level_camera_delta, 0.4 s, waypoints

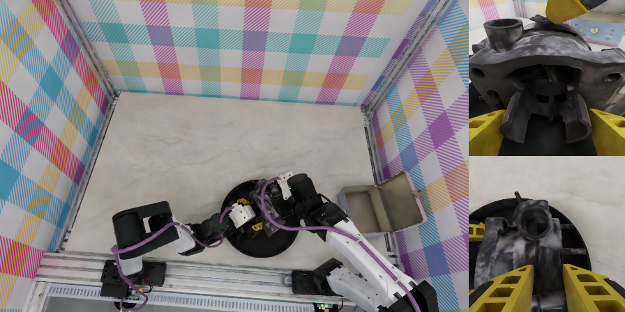R 160 864 322, -30 80 53, 89 3 45, 26. L 76 933 287, 81 32 48, 51 2 -86, 75. Camera 1000, 1 88 48, 100 -1 0

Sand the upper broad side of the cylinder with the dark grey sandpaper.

R489503488496493500495 L500500500500500500495
